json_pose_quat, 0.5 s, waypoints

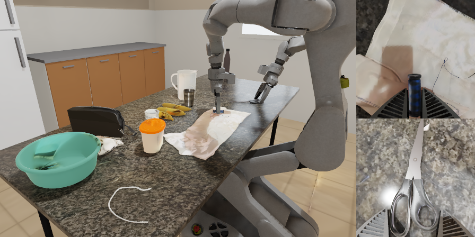R 302 -501 21, 29 24 -93, 64 -76 0, 72. L 421 -165 25, -8 -5 -100, -56 83 0, 18. Camera -111 962 505, 53 -75 -40, -81 -58 0
{"right": {"position": [0.302, -0.501, 0.021], "rotation": [0.065, -0.922, -0.337, -0.179], "gripper": 0.072}, "left": {"position": [0.421, -0.165, 0.025], "rotation": [0.048, 0.294, -0.954, 0.013], "gripper": 0.018}}

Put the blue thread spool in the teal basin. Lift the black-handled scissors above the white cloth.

{"right": {"position": [0.301, -0.502, 0.028], "rotation": [0.064, -0.922, -0.337, -0.179], "gripper": 0.062}, "left": {"position": [0.422, -0.163, 0.046], "rotation": [0.047, 0.300, -0.953, 0.014], "gripper": 0.006}}
